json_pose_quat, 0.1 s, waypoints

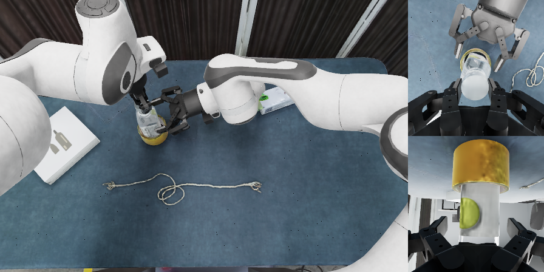R 504 143 108, -20 92 -34, -98 -22 0, 85. L 498 164 209, 0 -1 -100, -84 -54 0, 38. Camera 134 -10 883, 37 1 -93, 1 -100 0
{"right": {"position": [0.504, 0.143, 0.108], "rotation": [0.361, -0.638, 0.511, 0.449], "gripper": 0.085}, "left": {"position": [0.498, 0.164, 0.209], "rotation": [0.003, 0.876, -0.482, 0.001], "gripper": 0.038}}

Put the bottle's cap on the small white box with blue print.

{"right": {"position": [0.502, 0.124, 0.121], "rotation": [0.361, -0.637, 0.509, 0.452]}, "left": {"position": [0.497, 0.164, 0.210], "rotation": [0.002, 0.875, -0.483, -0.003], "gripper": 0.000}}
